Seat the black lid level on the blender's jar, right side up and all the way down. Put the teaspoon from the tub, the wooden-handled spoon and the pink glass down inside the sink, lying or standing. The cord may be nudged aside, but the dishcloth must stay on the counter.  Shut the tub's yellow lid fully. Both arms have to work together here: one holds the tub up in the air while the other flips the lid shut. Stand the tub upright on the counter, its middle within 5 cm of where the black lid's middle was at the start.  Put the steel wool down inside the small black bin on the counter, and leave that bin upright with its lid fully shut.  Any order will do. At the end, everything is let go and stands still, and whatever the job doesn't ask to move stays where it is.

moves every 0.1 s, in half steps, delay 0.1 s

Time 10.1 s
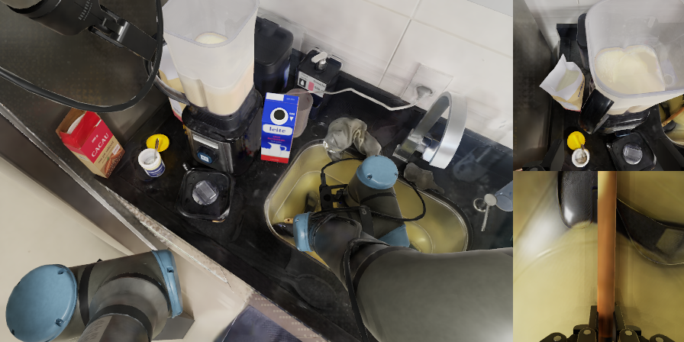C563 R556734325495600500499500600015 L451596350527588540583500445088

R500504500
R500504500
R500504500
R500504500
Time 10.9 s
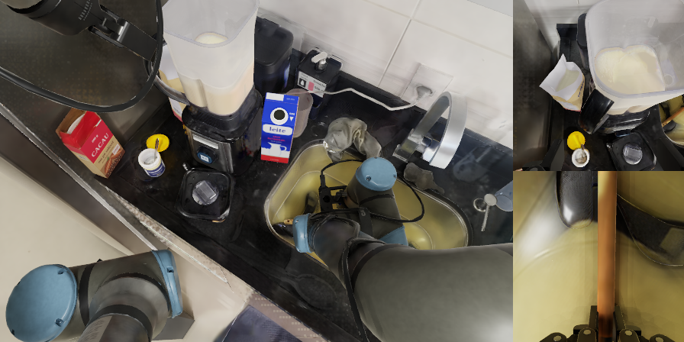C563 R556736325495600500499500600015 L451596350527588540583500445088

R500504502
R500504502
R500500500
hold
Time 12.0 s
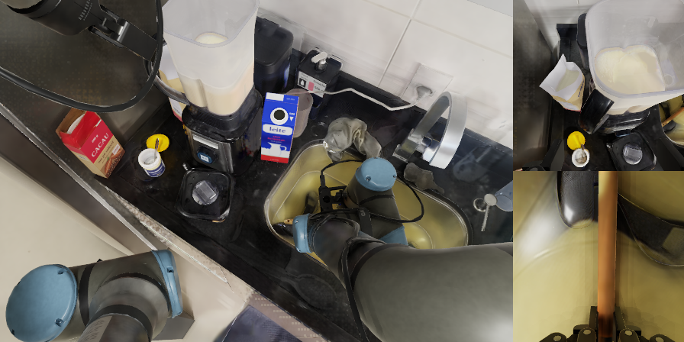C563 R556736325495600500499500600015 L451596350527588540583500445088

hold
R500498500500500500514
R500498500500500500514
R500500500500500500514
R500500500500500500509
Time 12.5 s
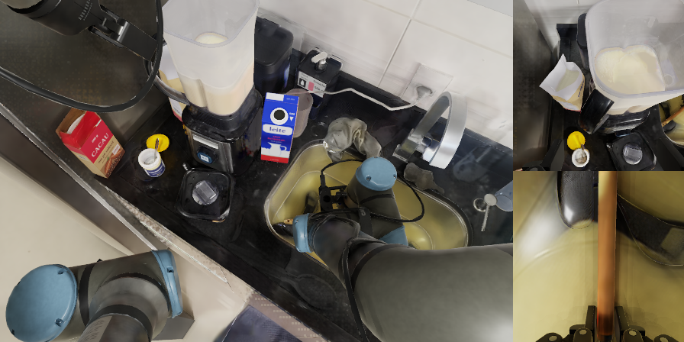C563 R556735325495600500499500600029 L451596350527588540583500445088

hold
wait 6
R493458496
R485414493
R467384499501510506500
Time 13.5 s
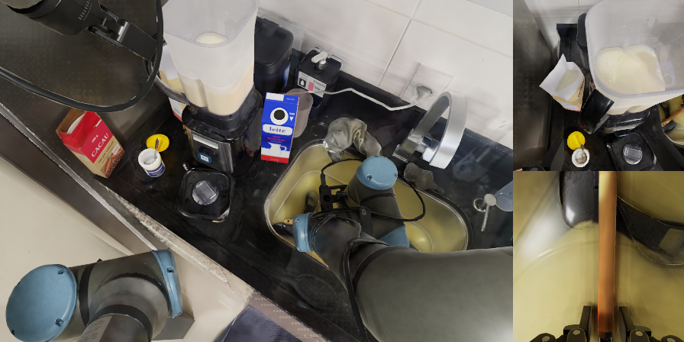C563 R555729324495600500499500600029 L451596350527588540583500445088

R455390509502518511500
R443400521505528517500
R437404530504532519500
R436408531504536521500
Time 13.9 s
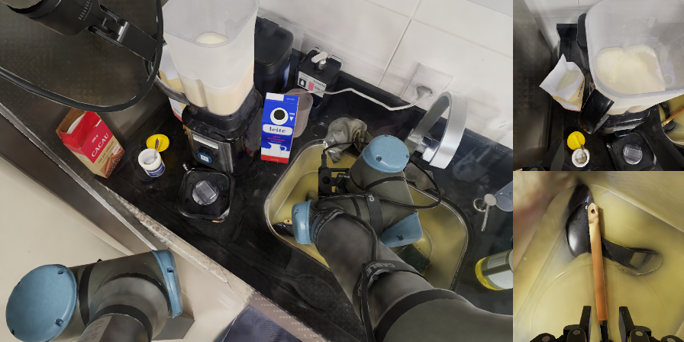C563 R548712326488599503512499599029 L451596350527588540583500445088

R436408531504536519500
R446410532506534520500
R452410533506534522500
R466412534504534521500
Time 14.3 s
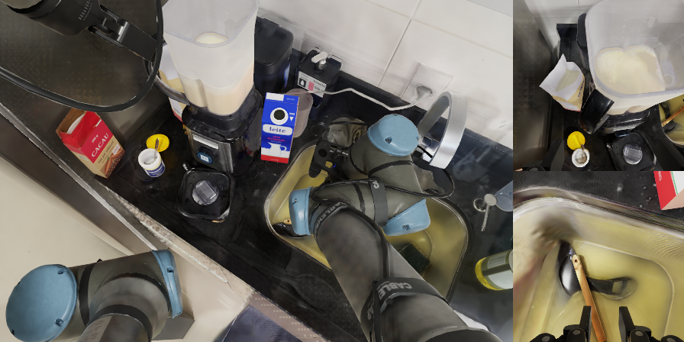C563 R537695332476597510534499594029 L451596350527588540583500445088

R475412532504536521500
R487412534504536521500
R491412533504536521500
R499414535504536521500
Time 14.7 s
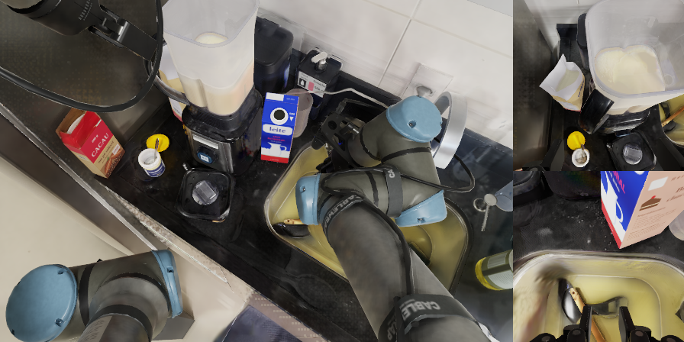C563 R532679338466592518555503584029 L451596350527588540583500445088

R499414533502534521500
R501414535504534521500
R501412535504534521500
R503414535504536521500
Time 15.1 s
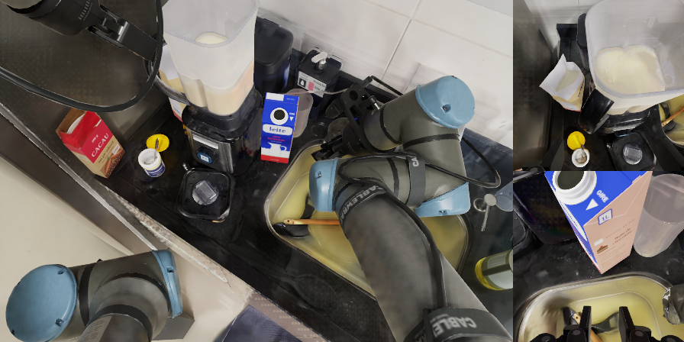C563 R532664344459587528571511570029 L451596350527588540583500445088

R503412535503536523500
R501414533504536521500
R501414533504536521500
R501412533504534521500
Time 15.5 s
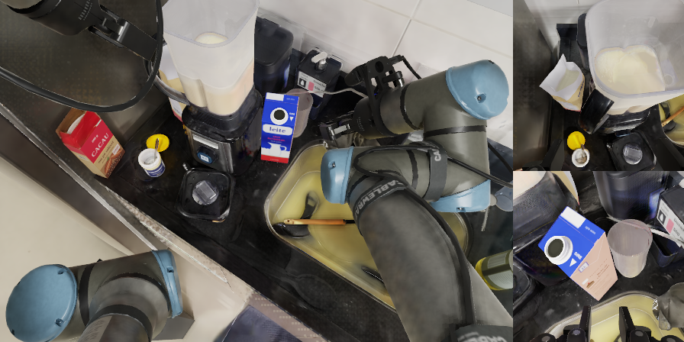C563 R532649350455580540583520552029 L451596350527588540583500445088

R503412535503534523500
R503412533504534521500
R503414533504536521500
R502444521501522513500
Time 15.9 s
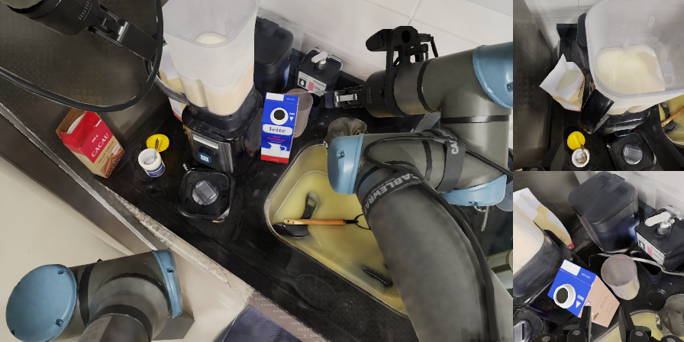C563 R533631357455572553589533530029 L451596350527588540583500445088

R498476510501510506500
R496498501
hold
hold
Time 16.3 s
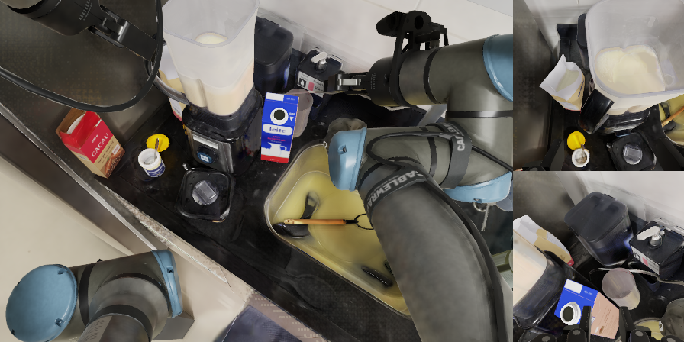C563 R533628358456571555590535526029 L451596350527588540583500445088

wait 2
R497500504
R491504512497504504500
R482508529494510509500
R470516547491516514500
R459520561488522516500
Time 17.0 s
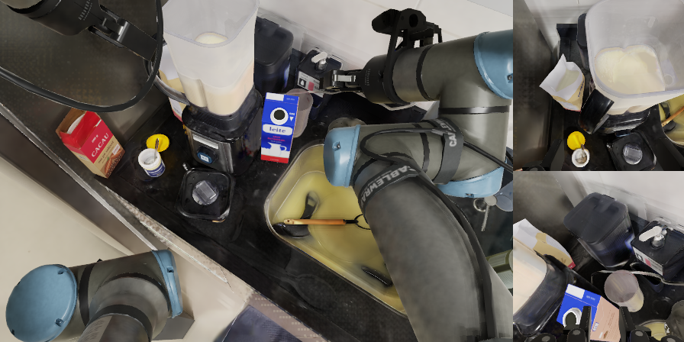C563 R530629363455570555589540521029 L451596350527588540583500445088

R449528569486526519500
R441532575483528523500
R436538579482530525500
R430542579482530527500
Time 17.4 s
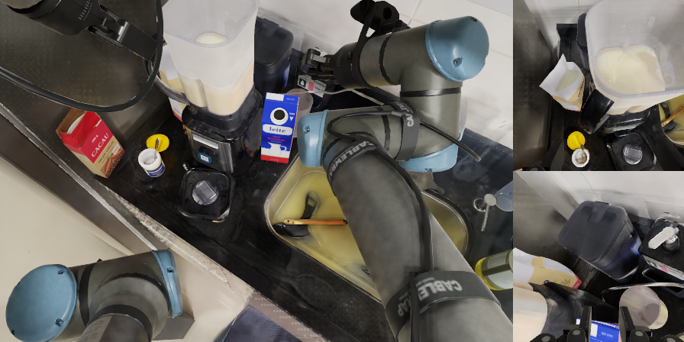C563 R521634374456570556586552503029 L451596350527588540583500445088

R424546578482532527500
R423548574482532529500
R422550569482532527500
R426552562482528527500
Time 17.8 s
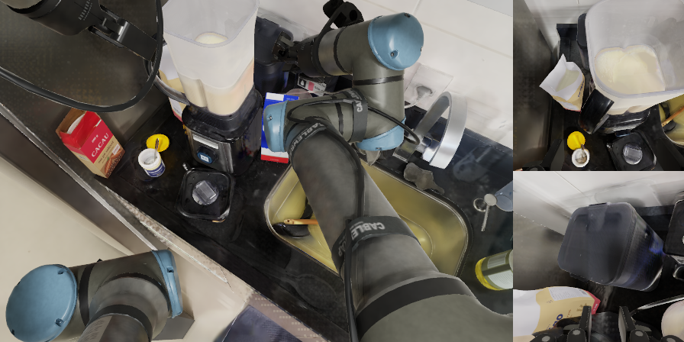C563 R508642388455568557573565480029 L451596350527588540583500445088

R429548555482526525500
R438544544485522521500
R447538536488518518500
R460530526491514512500
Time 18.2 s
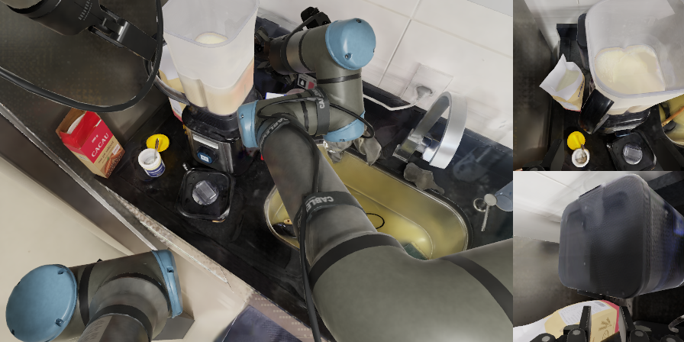C563 R495650398454567558558572462029 L451596350527588540583500445088

R476518517494508509500
R488510508
R497504504
hold
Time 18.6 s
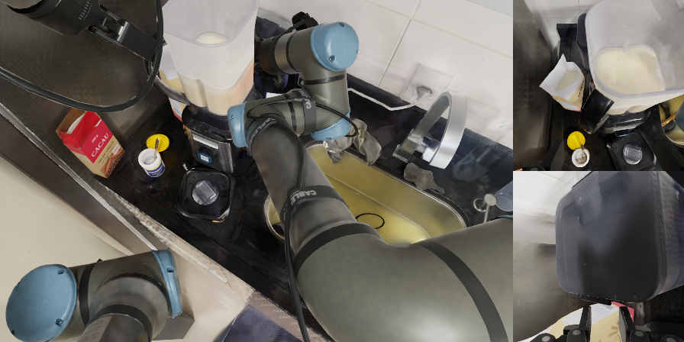C563 R491653400453567558553574457029 L451596350527588540583500445088

hold
hold
R498514500500502500470
R496526499500502500470
R495534497500500500471
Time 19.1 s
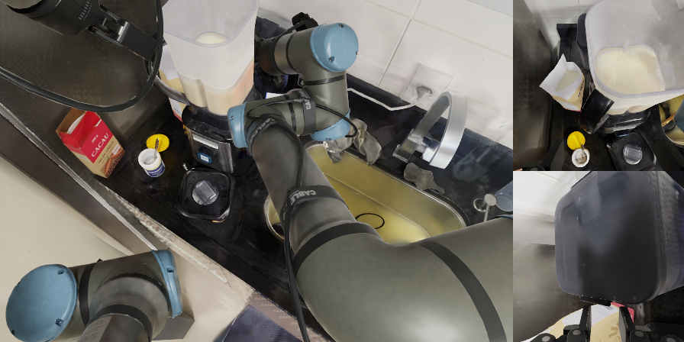C563 R491654400453567558552574457021 L451596350527588540583500445088

R495526497500498500486
R498530502
R496528507
R498522508
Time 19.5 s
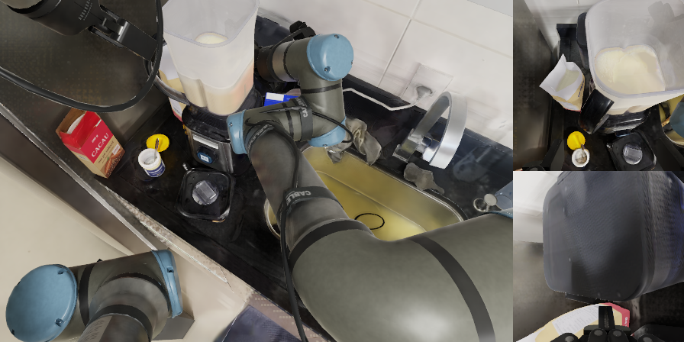C563 R490659401453567558552574457000 L451596350527588540583500445088

R500504510
R501492515
R503480513
R505468507502502500500
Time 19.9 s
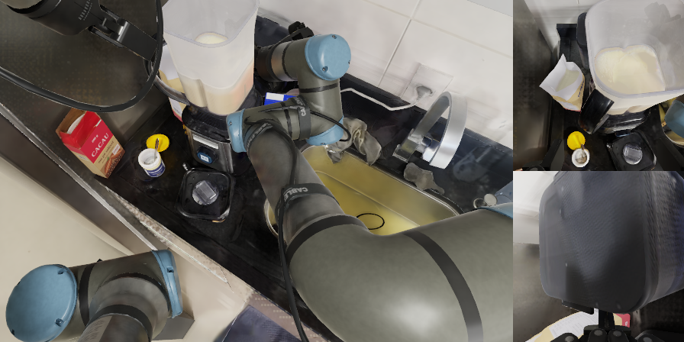C563 R489659402453567558552574458000 L451596350527588540583500445088

R509450506509508506500
R514436511516514510500
R526438514523514507500
R536442516525514499500
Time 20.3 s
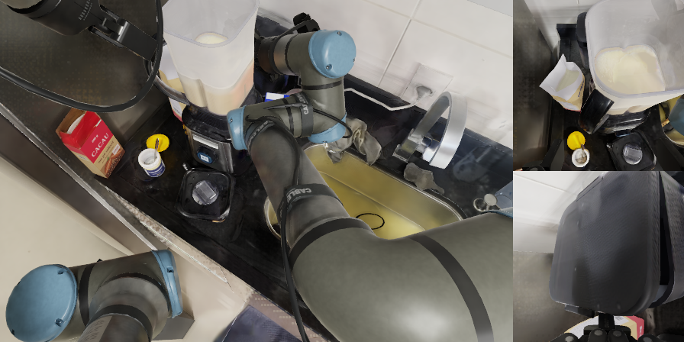C563 R492650405454560566547579461000 L451596350527588540583500445088

R543448517524508491500
R547450520521504486500
R548454524519498479500
R550454527519496477500
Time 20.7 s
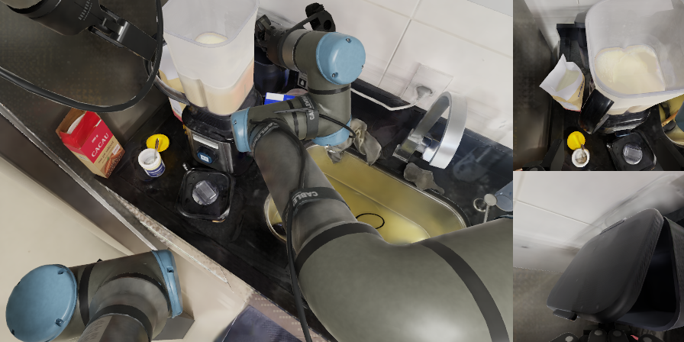C563 R500641408461553575552580470000 L451596350527588540583500445088

R542454531518490471500
R536454532517486469500
R531454537515484468500
R531462539512484472500
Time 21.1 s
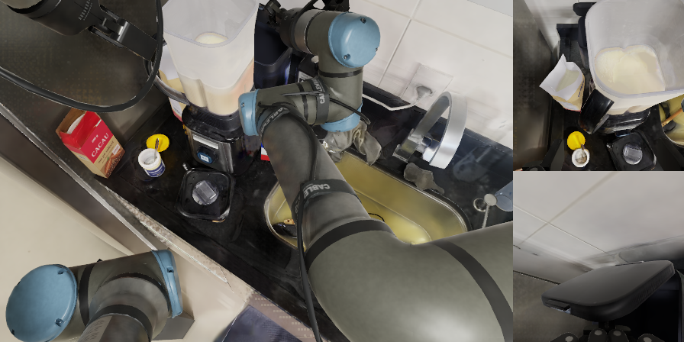C563 R506634413465551578566573482000 L451596350527588540583500445088

R522476529508490483500
R515490517504496493500
R508500510
R508498510
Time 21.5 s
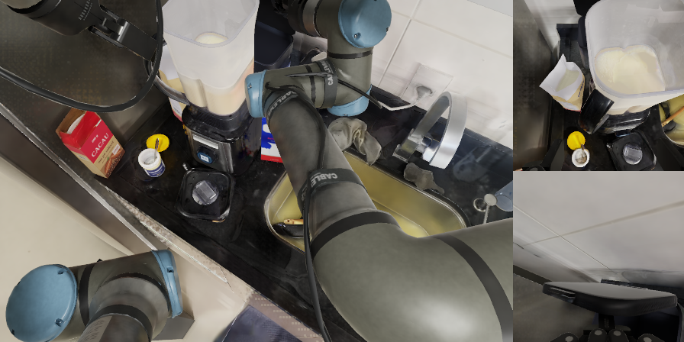C563 R509629418465551579574567489000 L451596350527588540583500445088

R507498508
R507498508
R507498508
R507500508
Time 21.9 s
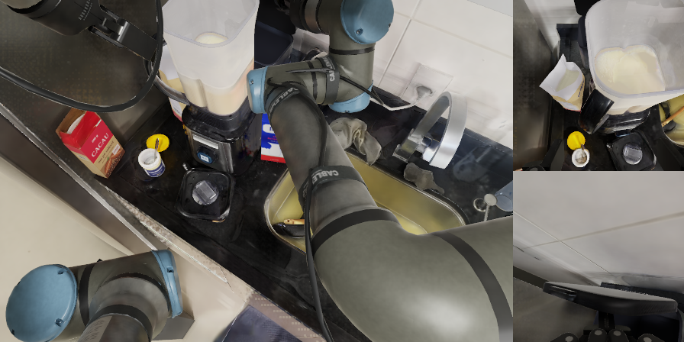C563 R510629419465551579574566489000 L451596350527588540583500445088

R505500505500498498500
R505500505
R505500503
R505500505
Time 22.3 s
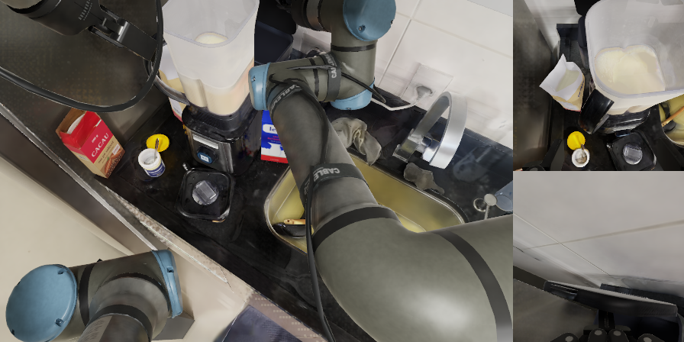C563 R511628421465551578575566490000 L451596350527588540583500445088

R505500505
R505500505
R505502503
R503502505
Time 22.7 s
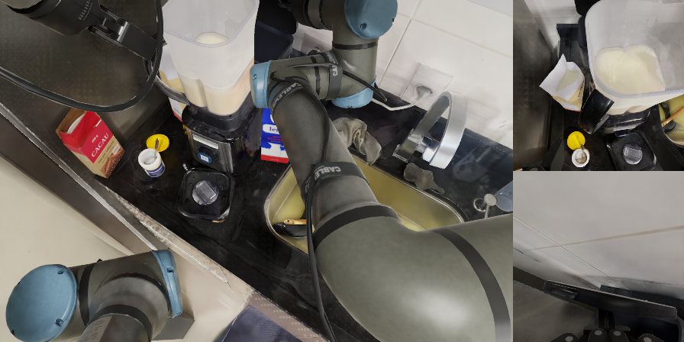C563 R511628421465551578575566490000 L451596350527588540583500445088

R505500505
R505500505
R505500503
hold
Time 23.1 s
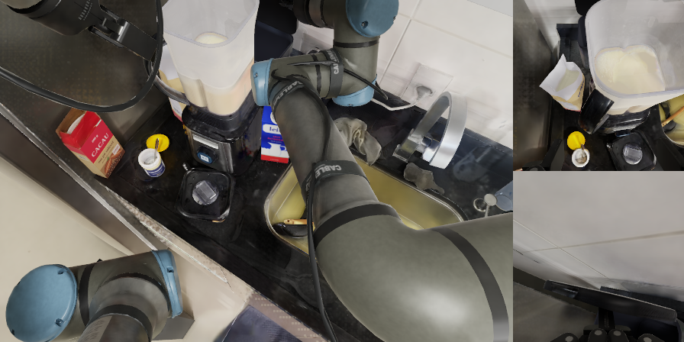C563 R512628422465551578575566490000 L451596350527588540583500445088

hold
hold
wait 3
R500494490498500500540
R500490480498500500540
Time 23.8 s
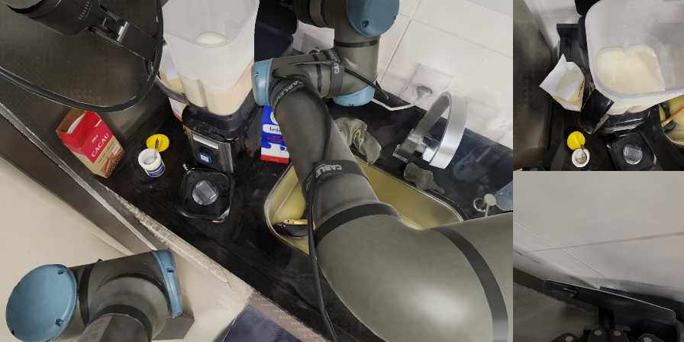C563 R512628422465551578575566490000 L451596350527588540583500445088

R498482471500500500540
R496478469502500500540
R496480472500500500540
R506464452491498504540
